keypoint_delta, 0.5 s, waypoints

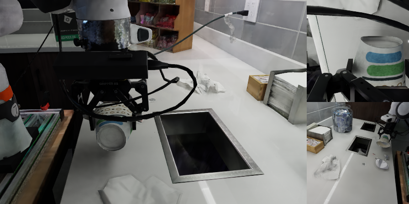R -82 255 405, 0 100 0, -100 0 -2, 82. Camera 330, 0 44 90, 100 0 0

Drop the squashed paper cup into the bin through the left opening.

R658493571504500499495499502
